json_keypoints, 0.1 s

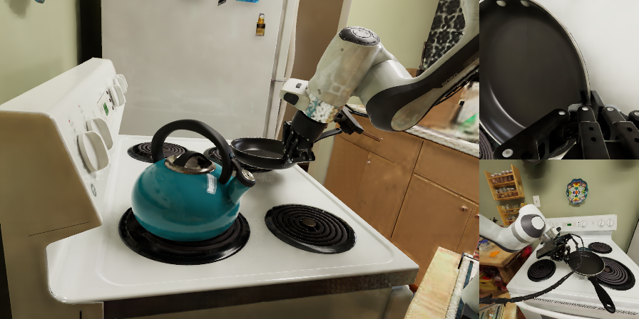R 495 128 118, 42 -23 -88, -80 35 -48, 7. Camera 111 807 370, 58 -74 -33, -75 -65 13
{"arm": {"points": [445.2, 155.7, 223.4, 506.3, 123.2, 124.4, 484.6, 132.8, 111.5]}}

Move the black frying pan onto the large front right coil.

{"arm": {"points": [483.5, 140.8, 221.2, 545.2, 112.5, 121.7, 529.1, 119.0, 111.9]}}
